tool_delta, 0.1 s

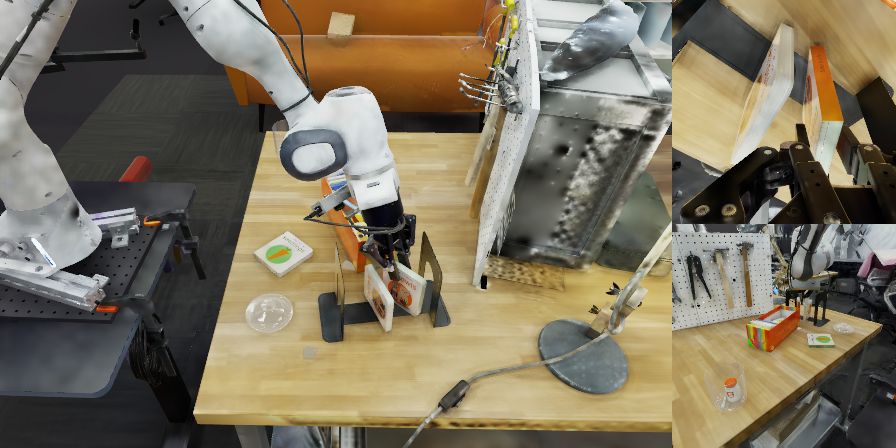R 120 631 573, 29 91 -28, 70 0 72, 28. Camera 724, 0 67 74, 100 0 0

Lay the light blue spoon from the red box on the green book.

R491503452499506496494
